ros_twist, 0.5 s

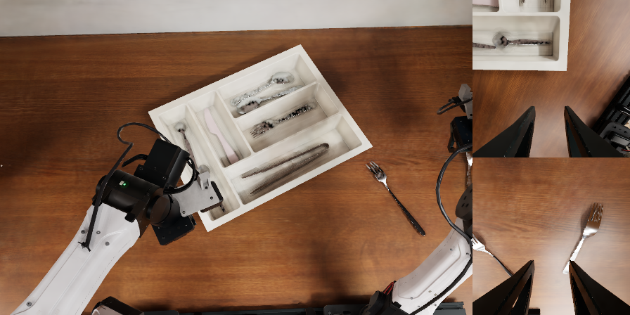R 351 -478 104, -3 -3 -100, 5 -100 3, 41. L 202 135 137, 8 -18 -98, -90 -44 0, 35. Camera 27 35 894, 37 -2 -93, -3 -100 0

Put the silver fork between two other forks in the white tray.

right_twist: {linear: {x: -0.028, y: -0.056, z: -0.011}, angular: {x: 0.02, y: 0.00, z: -0.26}}
right_gripper: {position: 0.042}
left_twist: {linear: {x: 0.000, y: 0.000, z: 0.000}, angular: {x: 0.00, y: 0.00, z: 0.00}}
left_gripper: {position: 0.036}
